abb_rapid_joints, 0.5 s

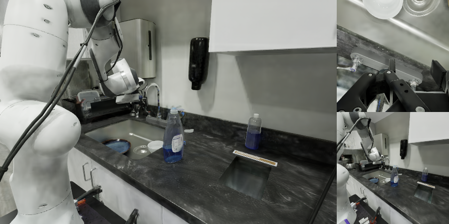R joints 7 16 15 -121 -39 160 33, 628 255 278, 48 3 -87, -33 93 -15, 56. Camera -118 -450 558, 80 53 -27, 56 -83 1
MoveAbsJ [7.4,15.7,14.8,-121.4,-39.4,160.1,32.9], vmax, fine, tool0;
g_MoveTo 56.1;

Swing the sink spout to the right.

MoveAbsJ [14.4,10.4,10.0,-119.7,-47.2,158.1,61.7], vmax, fine, tool0;
g_MoveTo 55.8;
